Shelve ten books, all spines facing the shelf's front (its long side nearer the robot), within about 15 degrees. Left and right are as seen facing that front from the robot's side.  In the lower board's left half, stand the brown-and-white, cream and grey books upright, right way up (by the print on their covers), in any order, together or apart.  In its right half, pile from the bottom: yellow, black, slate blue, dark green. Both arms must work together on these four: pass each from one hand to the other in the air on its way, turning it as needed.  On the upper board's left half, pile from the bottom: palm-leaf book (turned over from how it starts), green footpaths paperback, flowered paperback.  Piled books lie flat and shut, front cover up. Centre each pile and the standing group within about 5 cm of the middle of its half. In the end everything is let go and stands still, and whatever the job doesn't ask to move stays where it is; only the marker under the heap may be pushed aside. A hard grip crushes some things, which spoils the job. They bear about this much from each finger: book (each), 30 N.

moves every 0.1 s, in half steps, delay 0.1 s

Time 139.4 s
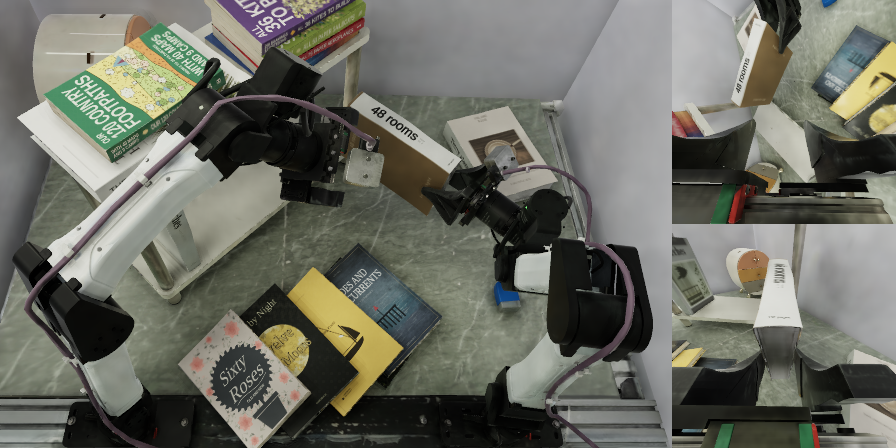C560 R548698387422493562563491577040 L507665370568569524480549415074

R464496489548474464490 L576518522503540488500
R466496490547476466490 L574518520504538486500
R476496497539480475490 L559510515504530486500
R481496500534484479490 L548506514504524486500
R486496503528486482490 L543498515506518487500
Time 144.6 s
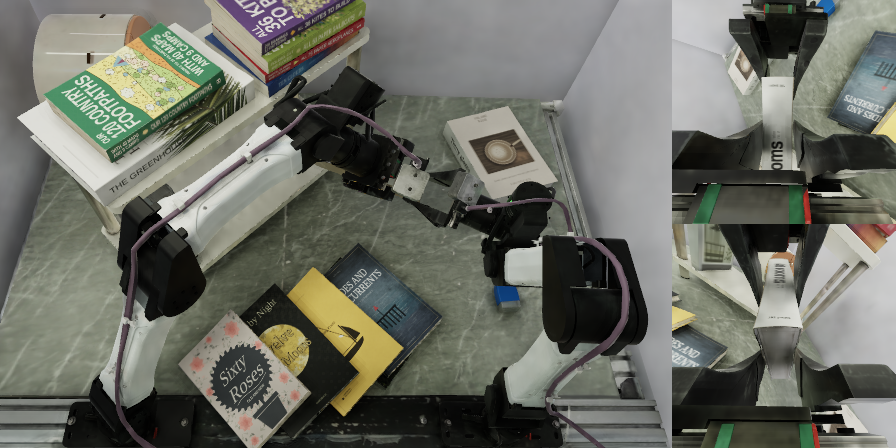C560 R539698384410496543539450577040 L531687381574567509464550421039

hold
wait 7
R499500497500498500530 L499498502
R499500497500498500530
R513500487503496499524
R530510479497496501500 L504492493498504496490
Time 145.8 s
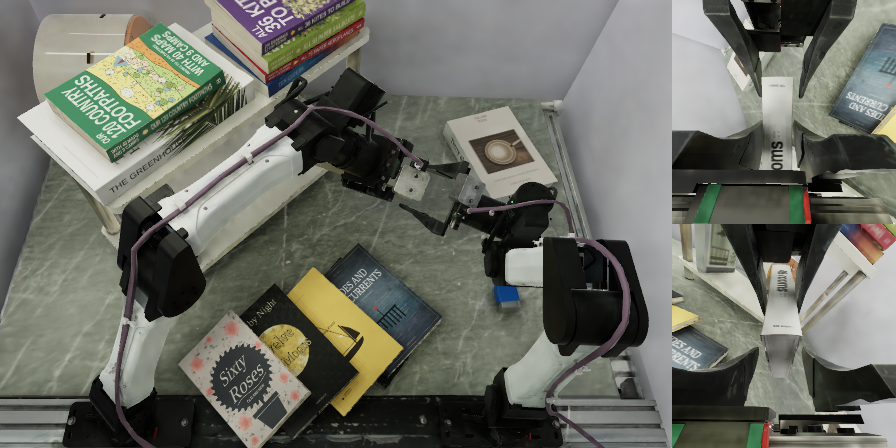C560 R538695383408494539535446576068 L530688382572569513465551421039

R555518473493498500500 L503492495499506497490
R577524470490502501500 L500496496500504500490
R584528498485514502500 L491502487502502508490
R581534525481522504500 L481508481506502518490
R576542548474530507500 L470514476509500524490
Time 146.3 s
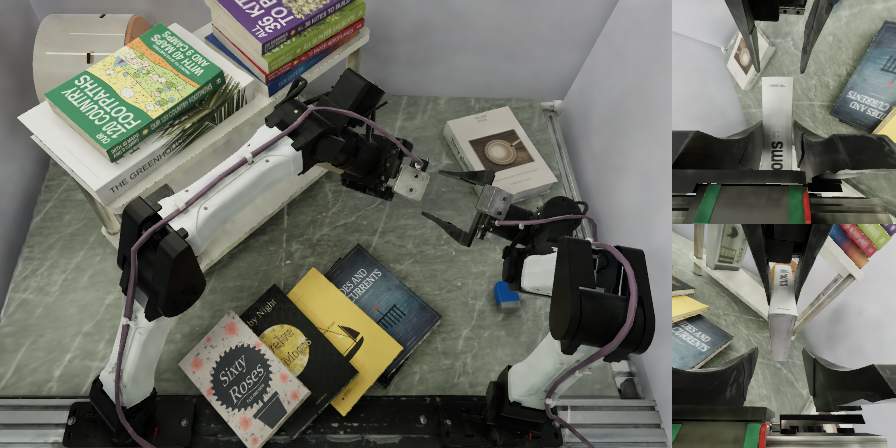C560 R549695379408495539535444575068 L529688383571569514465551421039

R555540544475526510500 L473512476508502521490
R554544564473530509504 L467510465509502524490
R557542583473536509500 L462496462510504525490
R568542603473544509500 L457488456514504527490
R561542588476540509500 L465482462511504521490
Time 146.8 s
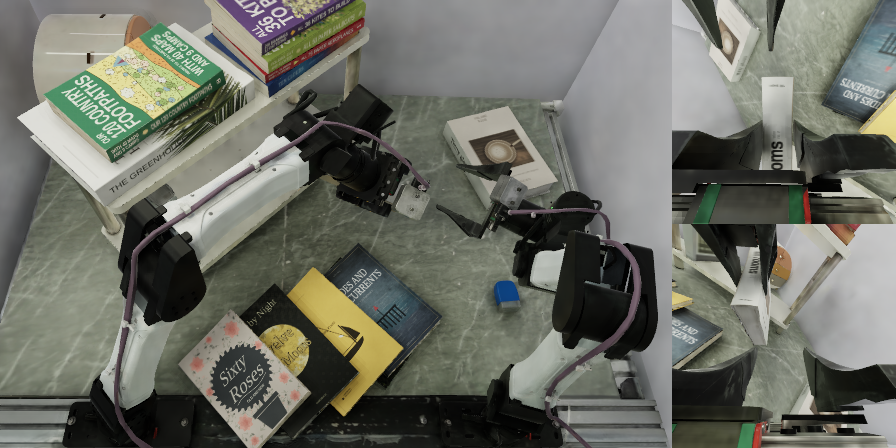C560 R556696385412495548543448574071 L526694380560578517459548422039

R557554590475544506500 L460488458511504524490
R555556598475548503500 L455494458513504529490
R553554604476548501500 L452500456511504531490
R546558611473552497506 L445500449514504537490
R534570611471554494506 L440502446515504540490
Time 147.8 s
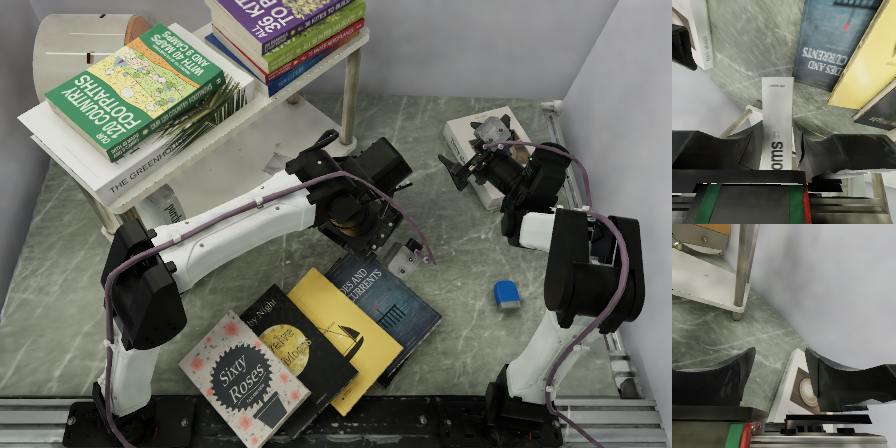C560 R563700415439505579570457557078 L514698364530591528441541430039

R539600581460562473507 L412500441521502558490
R547604572460562470500 L407498445522500559490
R553604562459562467500 L403498447522498559490
R556604554457560466500 L402496449525498558490
R557604545458560465500 L401492450525498558490
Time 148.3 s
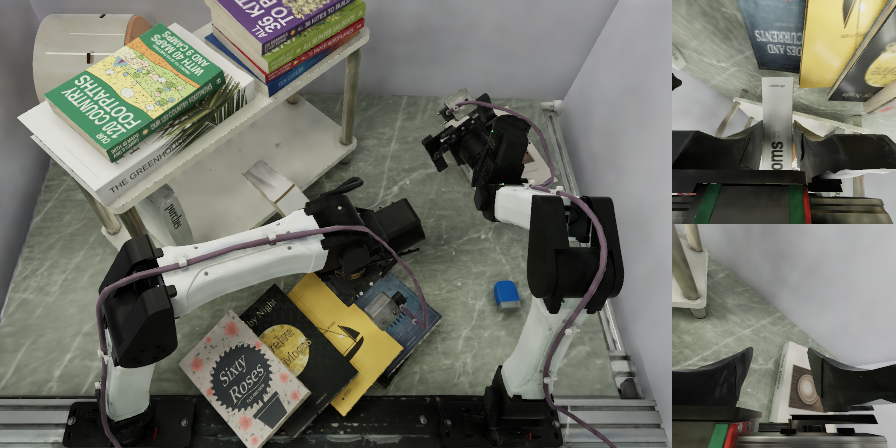C560 R563707429464522591579456542086 L504702352503593538428528437039

R557600538458558465500 L400490452527500559490
R546592536465550466500 L400486456527500559490
R535580531470540472500 L403484463526500556490
R528566522477530476500 L416478476523500547490
R530556509479522480500 L421474486521500542490
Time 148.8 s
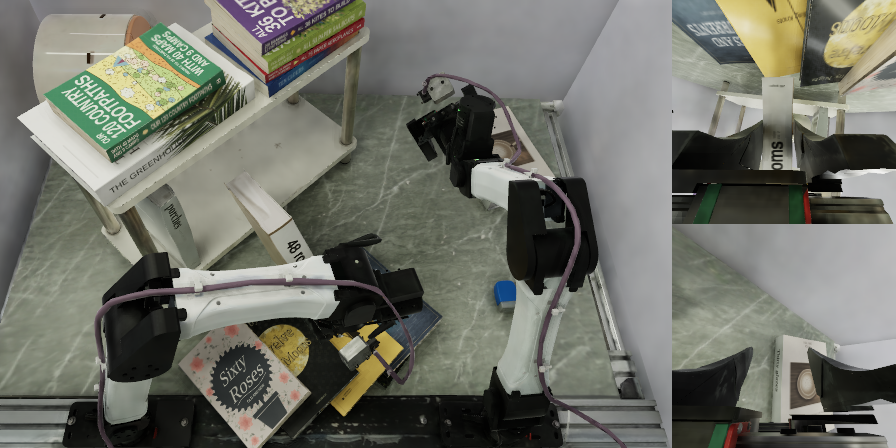C560 R565715438489537592582451529086 L493706342480585549421515441039

R531548500485516483500 L428474495519500538490
R527542498485512486500 L432476495517502537490
R524542499487510487500 L440474498514502535490
R523542498487510487500 L446472497513504532490
R522540499489508488500 L453470499511504528490
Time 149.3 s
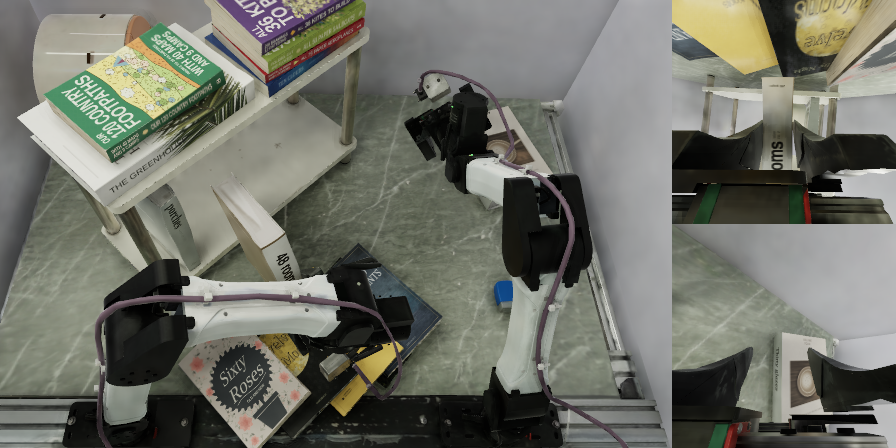C560 R566717439495540591582450527086 L486707340469578554420509441039

R518536497490508489500 L454474502509502527490
R514526497493504493500 L457474504506502525490
R507510500496502495500 L454476506505500526490
R503496502 L456476506503502525490
R498492503 L460474503504502524490
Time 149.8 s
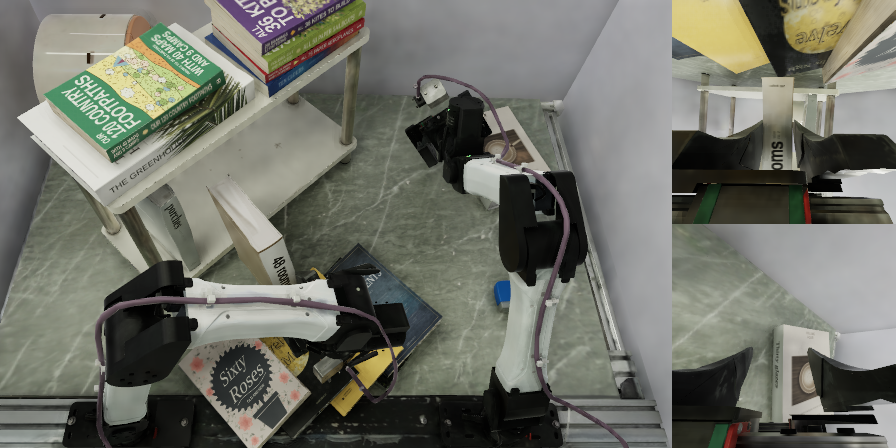C560 R569722438500546589580447527086 L484708340466576555420506441039

R497496501 L464474506504502524490
L465472504505502522490
L466472505505502522490
L466472505505502522490
L467474503503502521490
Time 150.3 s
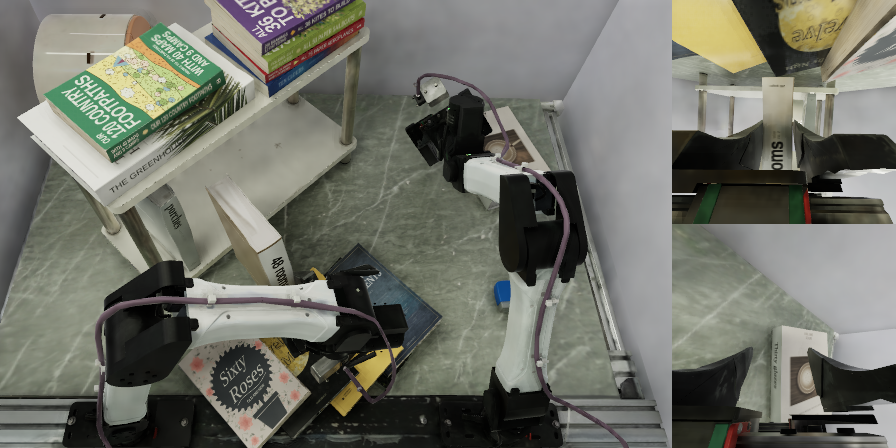C560 R569722439501545589580446527086 L483707340464575556419505441039

L473480502501502517490
L478484501499502513490
L484490499499500509490
L490494501
L496498500
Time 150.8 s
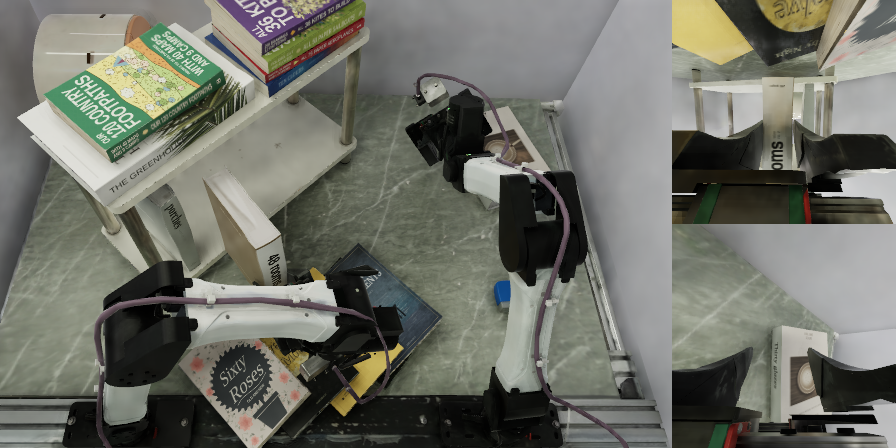C560 R569722439501545589580446527086 L479704340459571557419499442039

hold
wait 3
L494500513503496499490
L488500523504492500490
L483500534506490501490
L484502537507490504490
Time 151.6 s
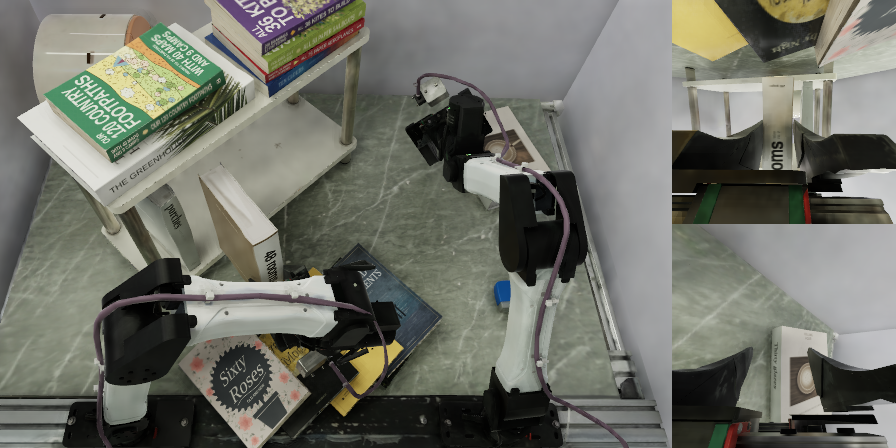C560 R569722439501545589580446526086 L477704343456570556421499439039

L478504550507486504490
L474506561505484503490
L470510578503486502490
L474514587503492499490
L473516585
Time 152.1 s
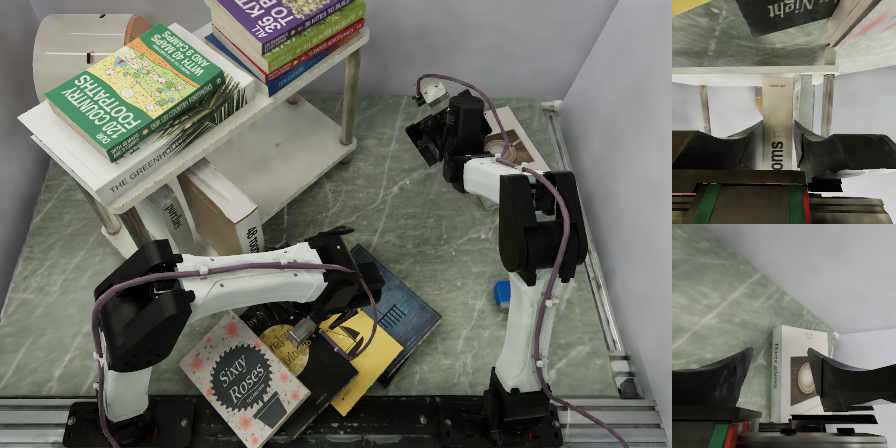C560 R569722439501545589580446527086 L468703354448568552430500429039

L466516580502506501490
L476512558502510501490
L474502557504512498490
L472496563507512497490
L478498555507510497490
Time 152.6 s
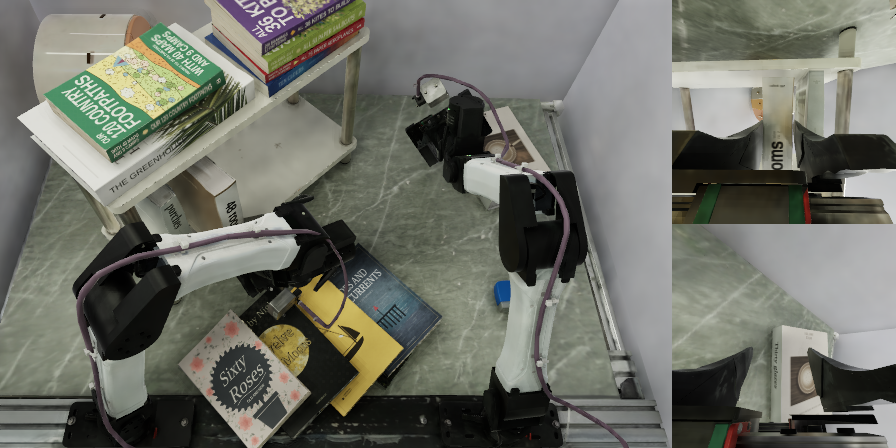C560 R569722439501545589580446527086 L459705364447568550430498429039

L471500555507506497490
L471504550507504497490
L474514542507502497490
L479516537508502495490
L496522526507504497490
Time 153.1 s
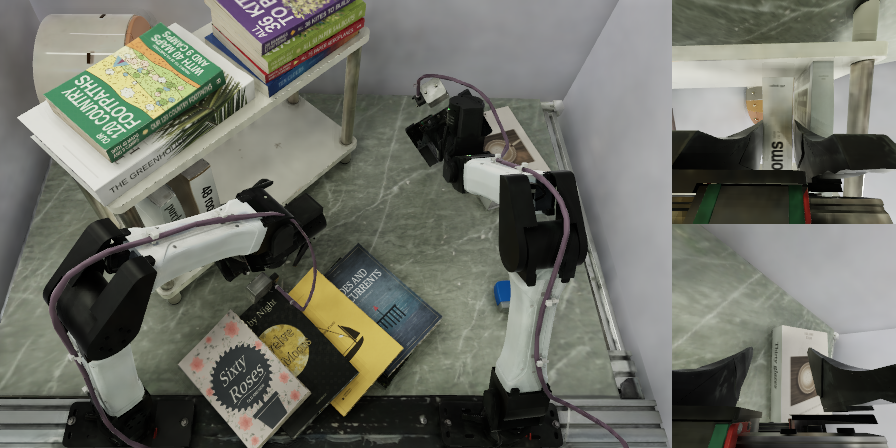C560 R569722439501545589580446527086 L449707370445568548432497427039

L506522518508504495490
L510520514508504495490
L509520513507504497490
L509516513507504497514
L508514510504502498514
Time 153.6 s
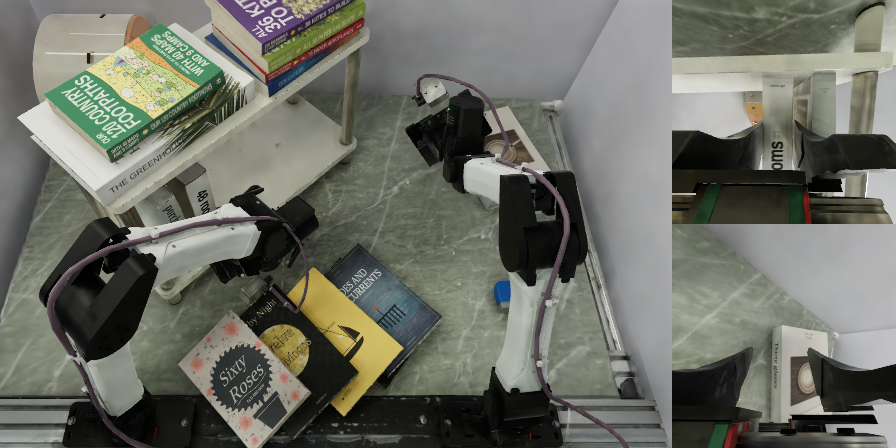C560 R569722439501545589580446527086 L448710371445568549431497428039

L511512509503502495512
L511508509
L511506497502500497500
L510502485501496498500
L520494475
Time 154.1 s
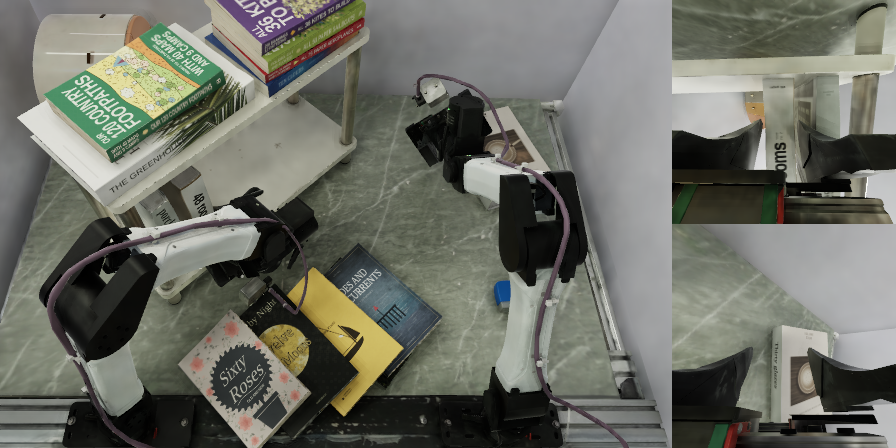C560 R569722439501545589580446527086 L447711371445567549432497427052

L531488470
L541484472
L543486480
L539492487500500496500
L534498491500502496500
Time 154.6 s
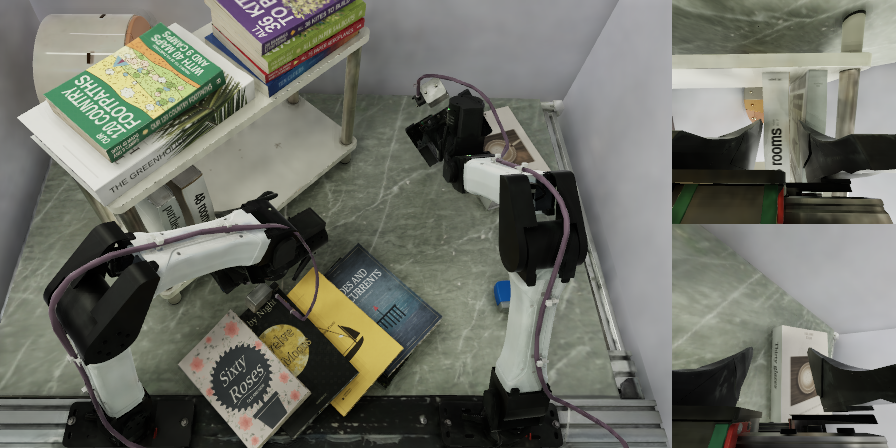C560 R569722439501545589580446527086 L450707366444567550432498426052

L533504492
L535508493
L536508494
L540508497498504496500
L533512497
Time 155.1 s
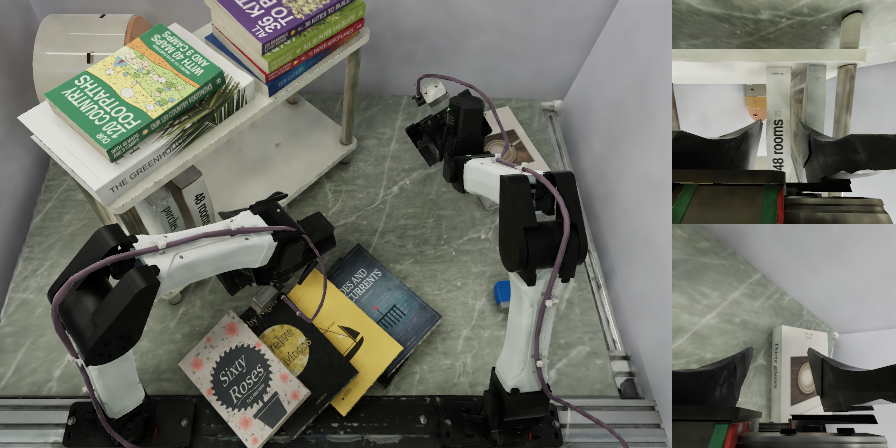C560 R569722439501545589580446527086 L454705365445566551432500427052

L527514498
L523516500
L523516500
L523516500
L521514501
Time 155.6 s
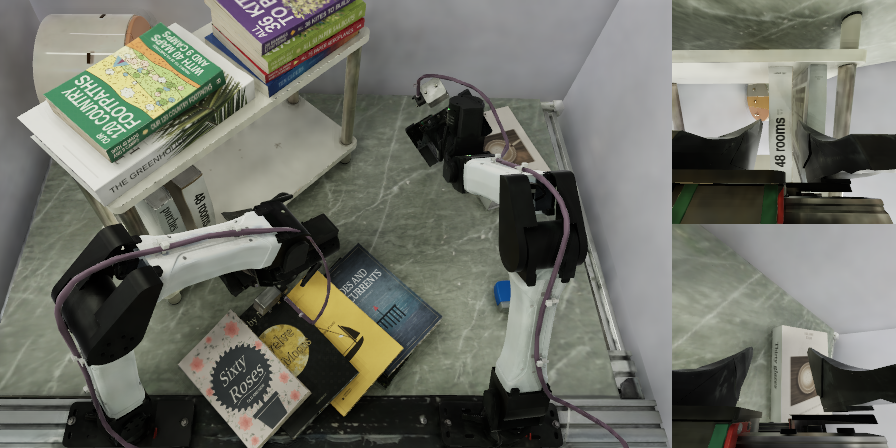C560 R569722439501545589580446527086 L455705364445566551431499428052

L514512500
L508508498
L506506499
L504504500
L503502502
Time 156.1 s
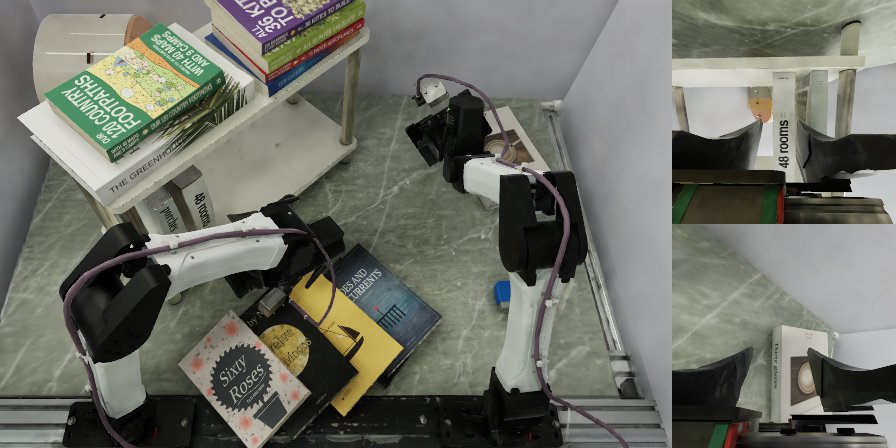C560 R569722439501545589580446527086 L457706364446567551431498428052

L502502501
hold
hold
hold
hold
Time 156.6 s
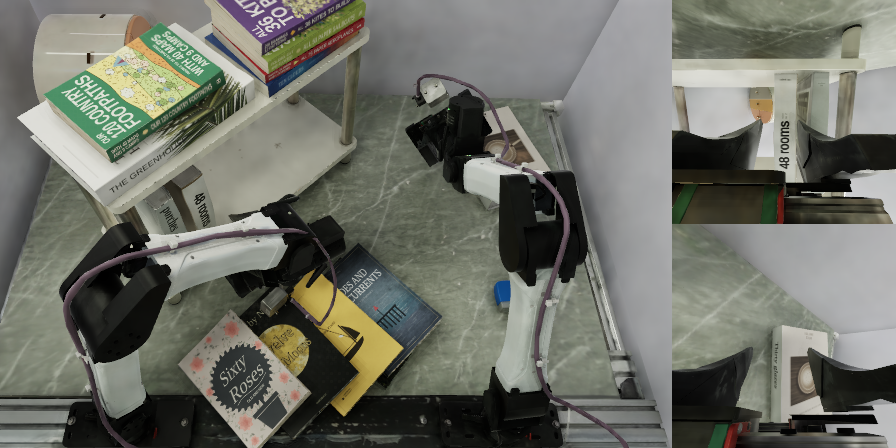C560 R569722439501545589580446527086 L457707364447568551431500428052

R514504500495512490491 L509504478498494499500
R527510498489522479491 L521508454498490496500
R533512500484532469481 L539508437494486482506
R533510504481536462486 L547504428493484470506
R529516506480536460481 L537498436492478460510
R530538497474538458487 L526494443493474455506
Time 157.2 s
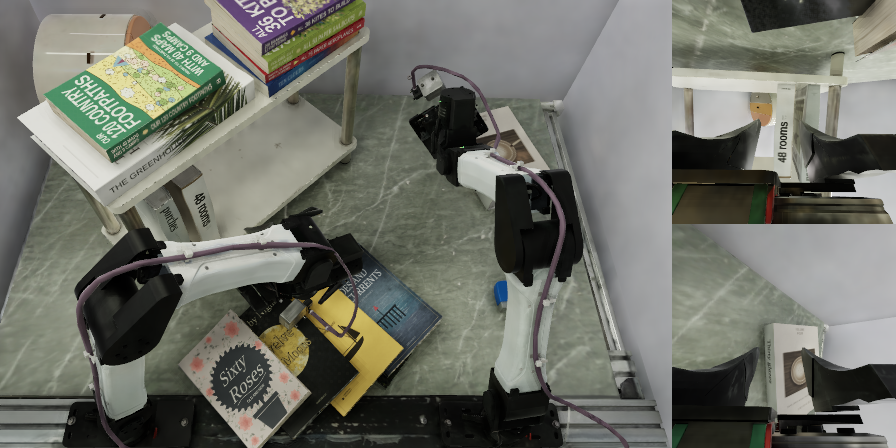C560 R571718439515546588578440518064 L465708357452573549433506426058

R519558484469538455481 L517492450492472453509
R510560476469540455485 L516484451493474451506
R495556471471538456481 L520478453493474446510
R485552467474536455485 L523480455493474446506
R498558466475536456481 L526482458494474445509
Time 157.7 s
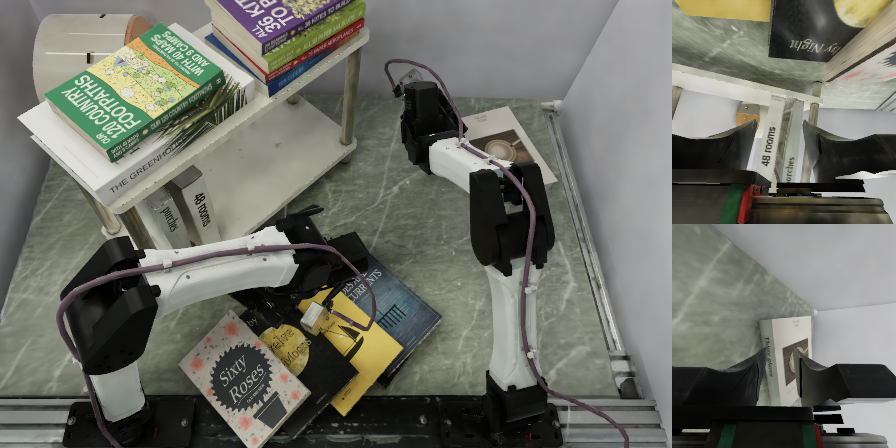C560 R569721439540548578566426511035 L469708349466586539448517416071

R512564465476536459484 L528484463495476447506
R525558471478532467489 L522486472495482459500
R535554475482528472488 L519488477495486466506
R537544478486524477491 L514490481495488474506
R532540482489522479495 L512490484499490476500
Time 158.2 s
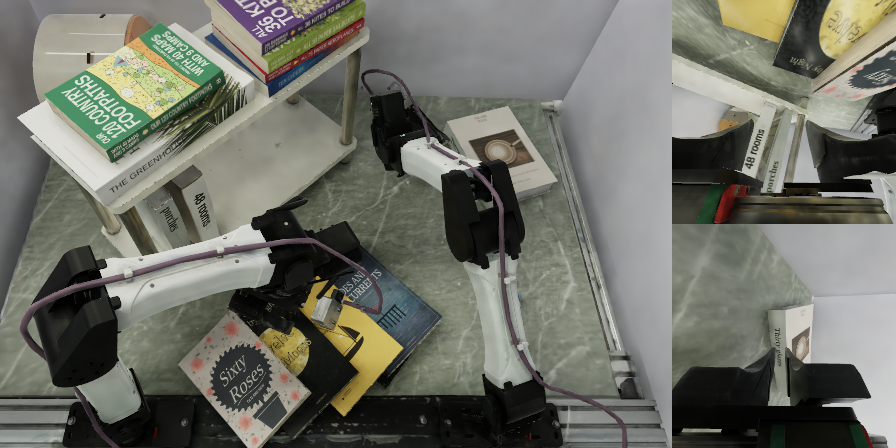C560 R567728436558546567554416510003 L473707343483593533464525410084

R530542486488520481500 L510488487499490476500
R527544486488518481500 L507486488500492477500
R527544486489516484500 L507488488500492481500
R524542489490514486496 L504490490501494484500
R520538494491512487500 L500492493500496488500
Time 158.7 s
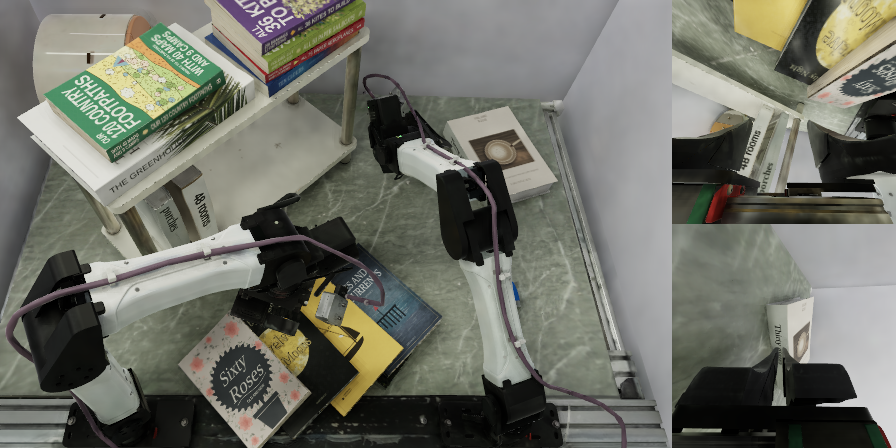C560 R568730435564544563550414509001 L474705342489594532469527409084

R518532494493510489500 L499494494502498489500
R517530492492510490500 L499494494501498491500
R518530490492508490500 L498496496501498491500
R517530492492508490500 L498496496500498493500
R517530492492508490500 L498496496500498493500
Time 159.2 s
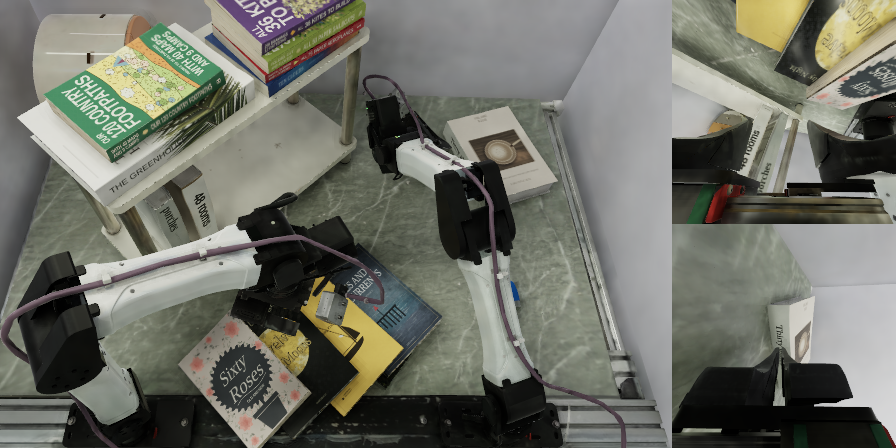C560 R569731435565544562550414508000 L474705342491594532471528409084

R517528492492508490500 L498496496501498494500
R514518492494506494500
R510504495
R504492500
R501490503
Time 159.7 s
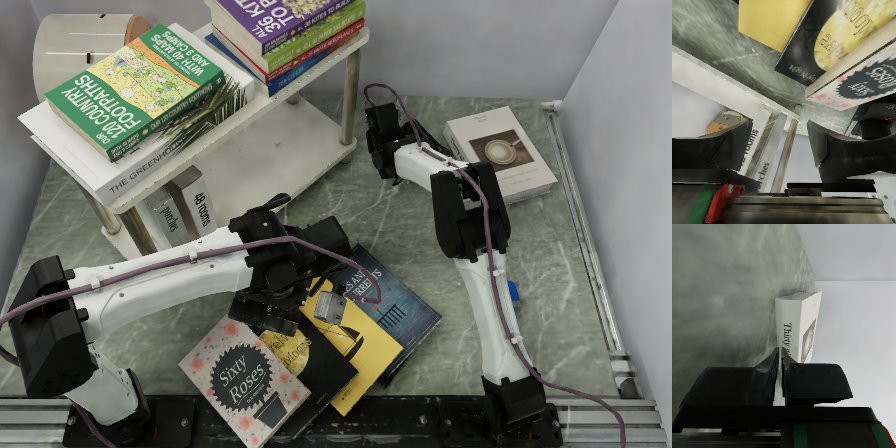C560 R571736434569543558546412511000 L474704341494594532472530409084

R498490503
R496494502
R496494502
R497494501
R497494501
R497494501
R497494501
R497496501
R497496501
R497496501
R497496501
R497496501
R503500502
R511504502501498498500
R518506502
R526508500
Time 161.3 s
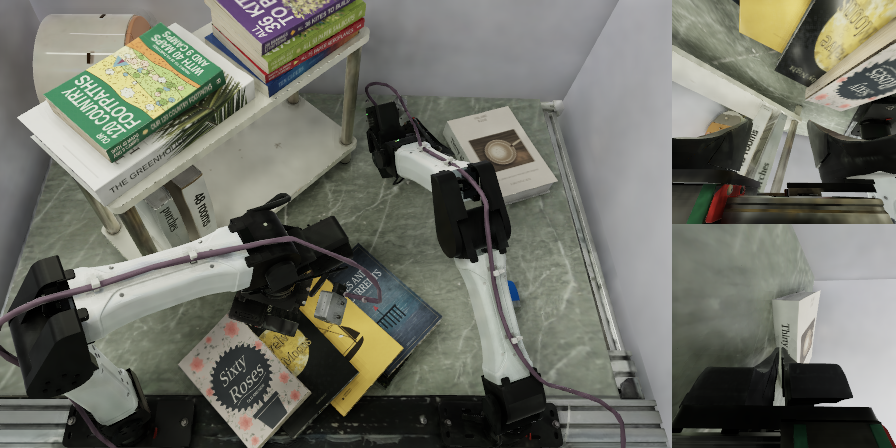C560 R571736434569542558546412509000 L474704341494594532473530409084

R536504499497498498500
R540496499
R549492500496502500500
R557488503497506501500
R565488505497508501500
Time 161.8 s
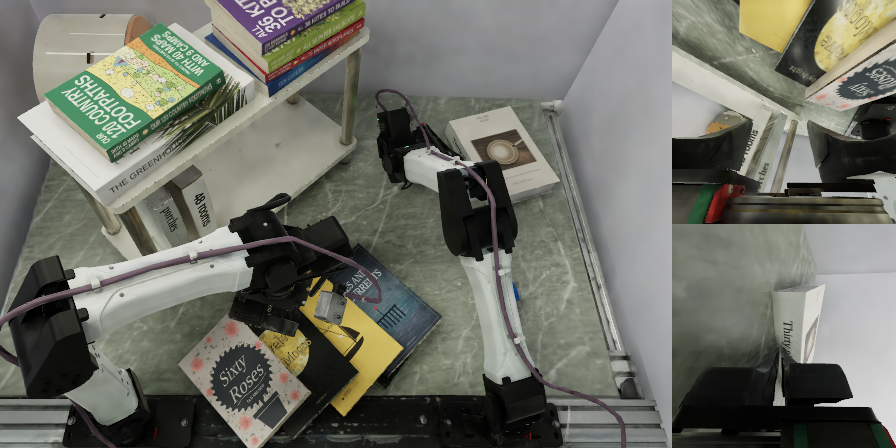C560 R578738433571542556545411509000 L474704341494594532473530409084

R572490505497510501500
R574490506497512501500
R572490505497512501500
R570488508497512501500
R570496506496512500500
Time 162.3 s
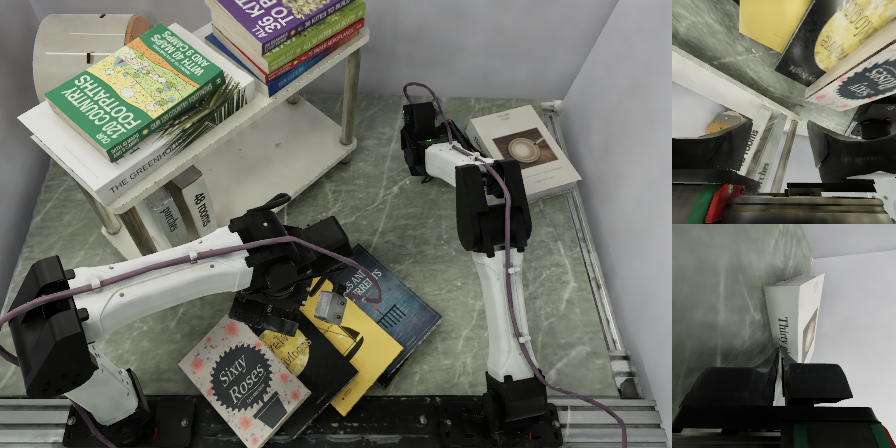C560 R592736433576542549547412503000 L474704341494594532472530409084

R571502504496512500500
R570508501494512499500
R550518498491508499500
R542524498489504498500
R534530498489502498500
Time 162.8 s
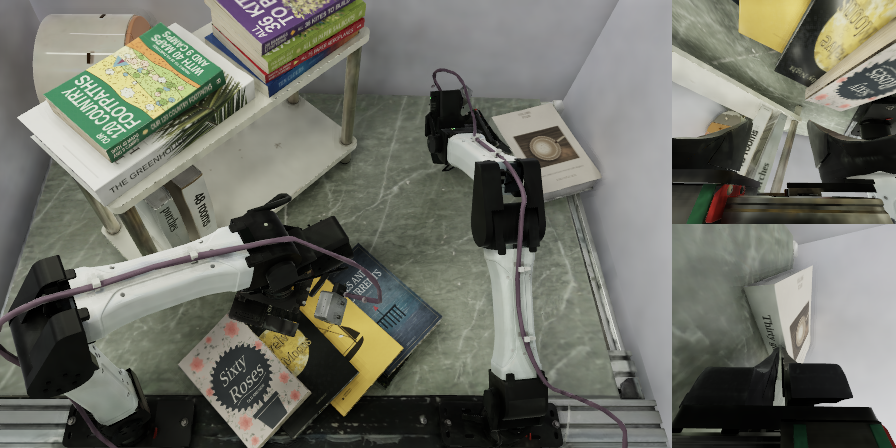C560 R602732434580541544547412497000 L474704341494594532472530409084

R535534493488502497500
R543534491489504495500
R549534490489504495500
R551536490489504495500
R551536487487504494500
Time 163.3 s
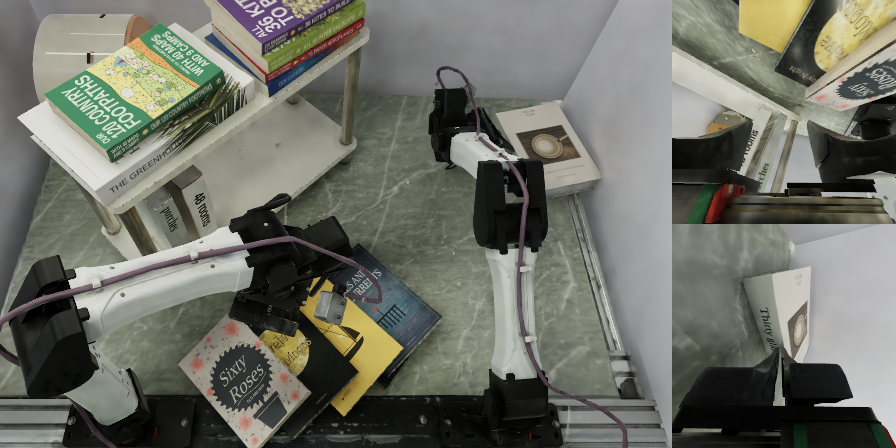C560 R604731435580540545547412495000 L474704341494594532472530409084

R550540484484506495500
R546542479484506495500
R548542476483506494500
R547544477483506494500
R545544476482506496500
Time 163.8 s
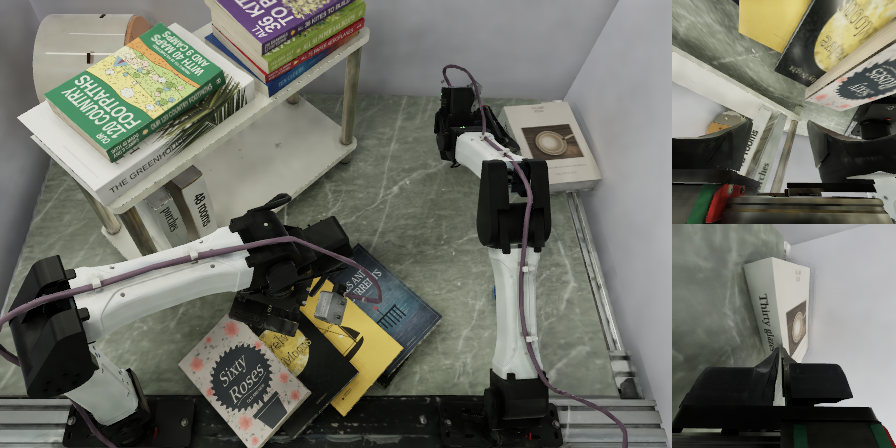C560 R607731436580540545547412494000 L474704341494594532472530409084

R542546474482506496500
R542546474482506496500
R540546473482506496500
R540546473482506496500
R538544474482506496500
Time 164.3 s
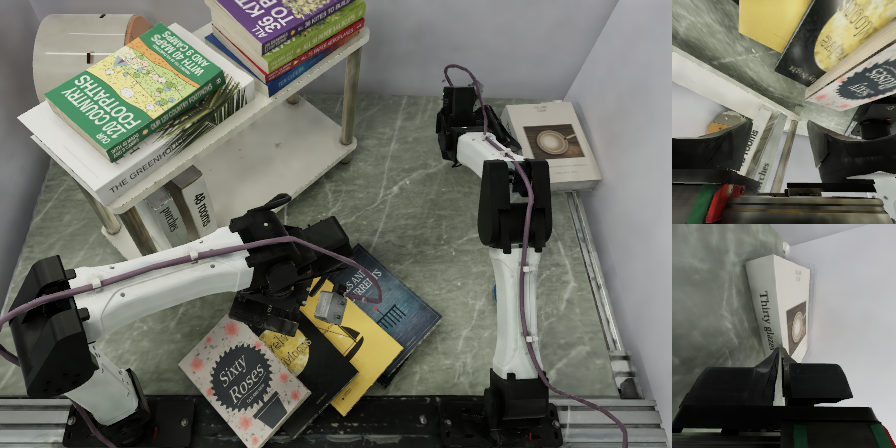C560 R608731436580540545547412494000 L474704341494594532472530409084

R535542475482506496500
R526532476486506496500
R524526477489508495500
R523524479489508495500
R520522479490508496500
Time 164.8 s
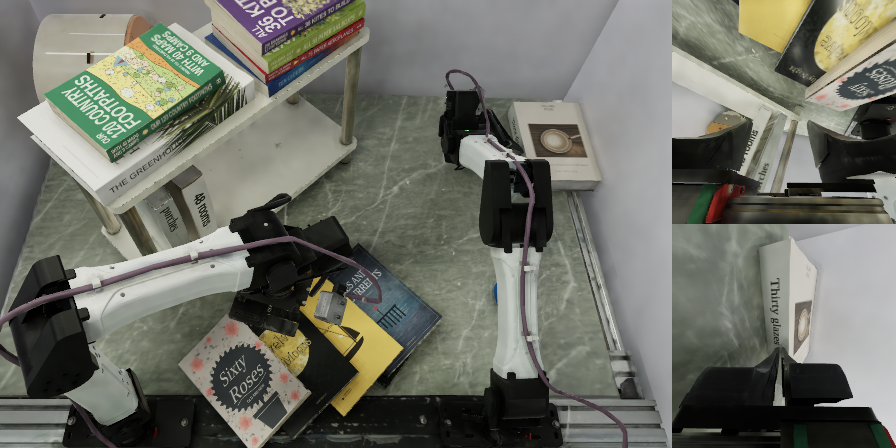C560 R609733435580541544547412497000 L474704341494594532472530409084

R520520479490506496500
R520518479490506496500
R519516481490506496500
R518516483492506497500
R518514483492506497500
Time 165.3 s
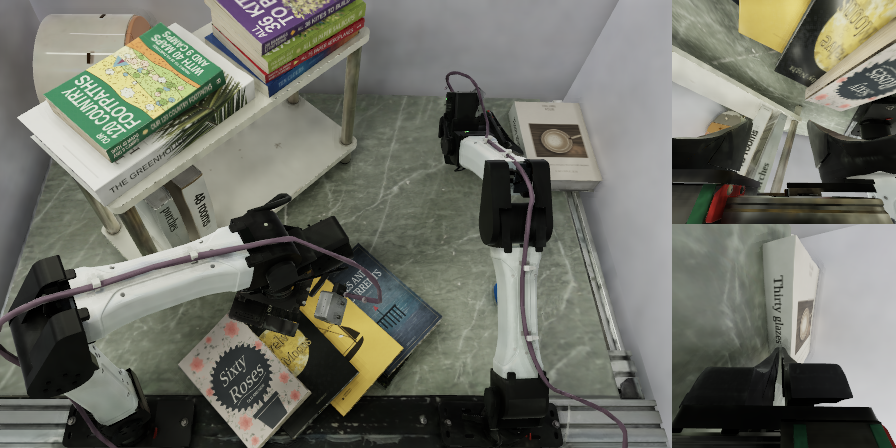C560 R610734435580541544546411498000 L474704341494594532472529409084

R517512485492506497500
R517512485492506497500
R517512485492506497500
R517510485492506497500
R517510485493506496500
R517510485495506497500
R517510485495506497500
R517510485495506497500
R517510485495506497500
R517508485495506497500
R517508485495506497500
R519500488493506496500
R521492489494506494500
R522482490495506492514
R521474492497508489506
R520462494498508485512
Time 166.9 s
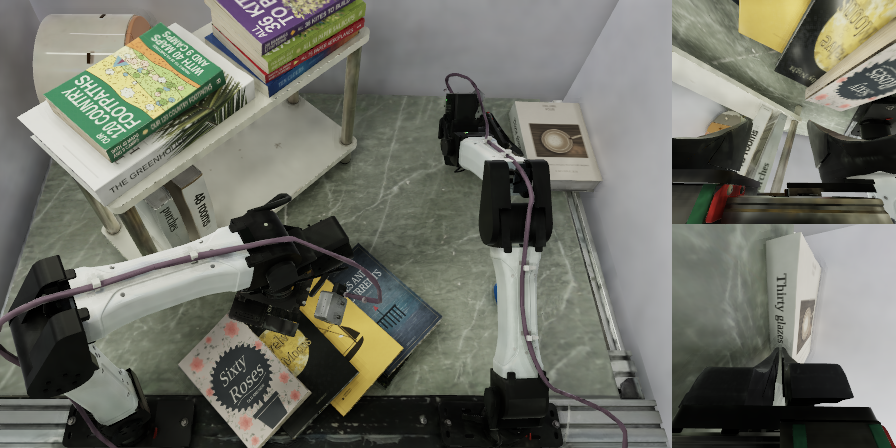C560 R610735435580542543546411500005 L474704341494594532472529409084

R522444495501510479500
R520434498503510473528
R519416500507510466523
R524406499509510463529
R533402500513512464515
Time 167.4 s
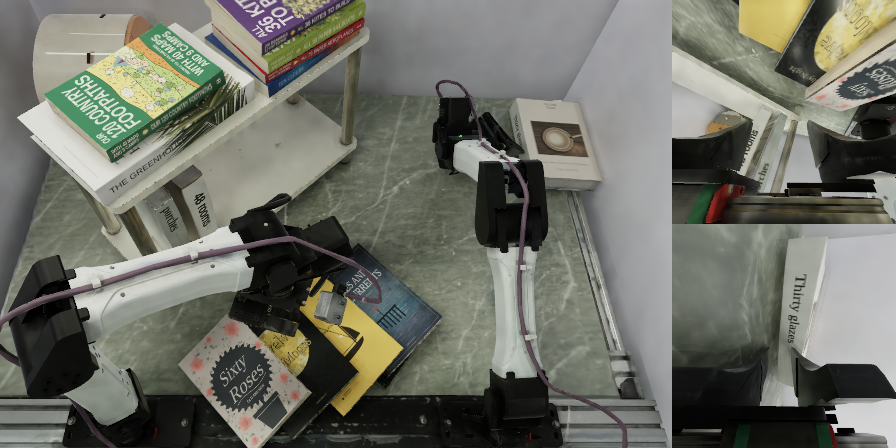C560 R608736434581539543540409508033 L474704341494594532472529409084

R541392502517512466510
R547388504519512469500
R553382502522512472500
R559378504523510474500
R560388502524510480500
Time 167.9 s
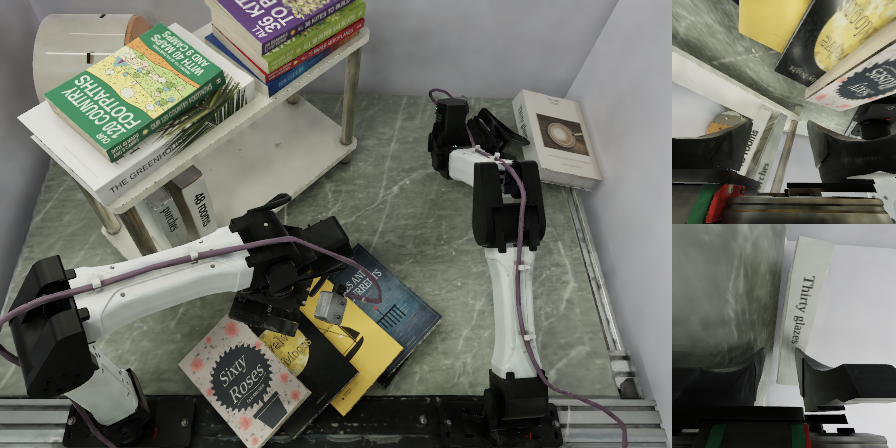C560 R609730434586526544522403512044 L474704341494594532472529409084

R563396501524510484500
R564404500525510490500
R565416498523508493500
R560426498523508498500
R556432497522508499500
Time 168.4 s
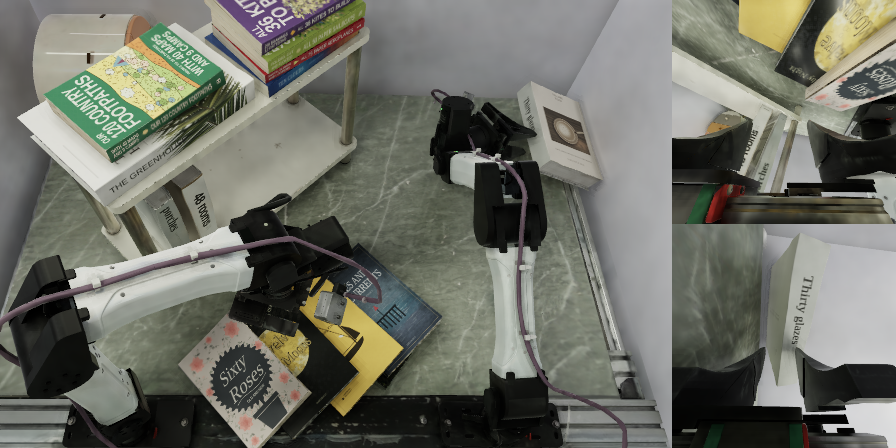C560 R611724434589516543512401511045 L474704341494594532472529409084

R553440498522508502500
R552444497520506503500
R550448498520506503500
R549450497520506503500
R549452497518506504500
